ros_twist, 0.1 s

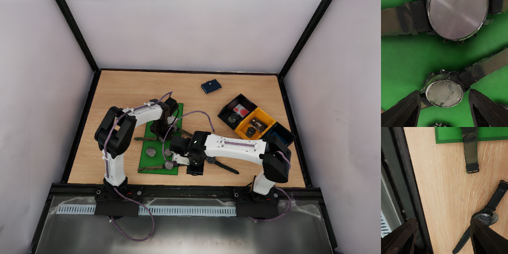R 96 -26 104, 0 0 -100, 100 -7 0, 55. L 280 131 30, -2 2 -100, -53 -85 -1, 51. Camera -203 19 972, 50 -2 -87, 1 -100 3

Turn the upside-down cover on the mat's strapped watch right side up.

right_twist: {linear: {x: 0.000, y: 0.000, z: 0.000}, angular: {x: 0.00, y: 0.00, z: 0.00}}
right_gripper: {position: 0.057}
left_twist: {linear: {x: 0.004, y: 0.002, z: 0.021}, angular: {x: -0.02, y: -0.04, z: -0.03}}
left_gripper: {position: 0.050}
